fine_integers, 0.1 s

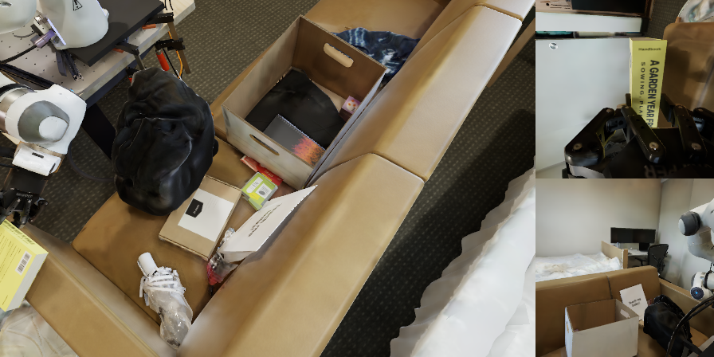R 312 -520 307, 11 -91 -40, 0 40 -92, 43. Camera 920 -367 1029, -26 37 -89, 81 58 0
31205,-52048,30728,-1007,25478,-16709,4266

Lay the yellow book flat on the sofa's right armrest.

31152,-52187,30065,-836,25537,-17029,358
